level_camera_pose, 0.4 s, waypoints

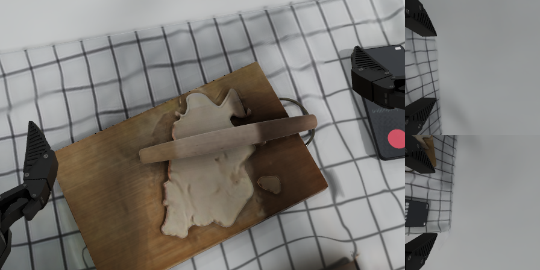R 220 629 375, -28 58 76, 94 0 34, 108. L -242 640 276, -6 26 96, 100 1 6, 108. Camera 765, 0 93 37, 100 0 0
R555657344472558576594500534108 L440660319494526596600501506108

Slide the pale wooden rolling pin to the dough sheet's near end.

R552657342461561569587498550102 L444660319507533594599506490101
